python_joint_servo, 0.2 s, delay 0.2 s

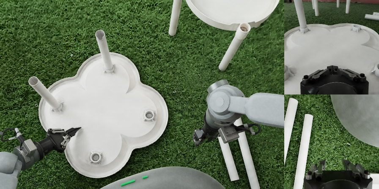R joints -16 31 -59 101 -57 39 -46, 260 -240 114, -15 10 -98, -10 99 11, 43. L joints 39 -60 22 -34 -24 -31 44, 441 158 22, 34 -78 -53, -92 -40 -1, 0. Camera 119 8 1248, 30 -8 -95, -26 -96 0
right.servo_j([-0.283, 0.543, -1.035, 1.759, -0.991, 0.685, -0.800])
right.gripper.move(0.043)
left.servo_j([0.683, -1.047, 0.387, -0.600, -0.416, -0.540, 0.769])
left.gripper.move(0.000)

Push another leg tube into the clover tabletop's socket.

right.servo_j([-0.205, 0.515, -1.144, 1.656, -0.835, 0.765, -0.830])
